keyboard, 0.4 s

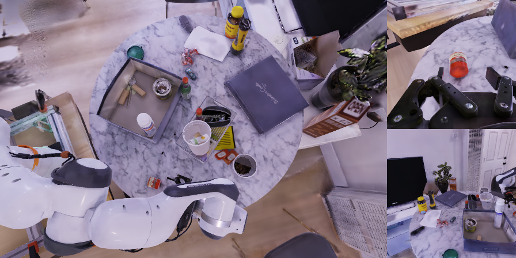R -114 880 -52, -85 43 31, 32 -5 94, 76. Camera 942, 0 98 22, 100 0 0

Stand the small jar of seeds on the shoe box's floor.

> a1 f1 w1 x1
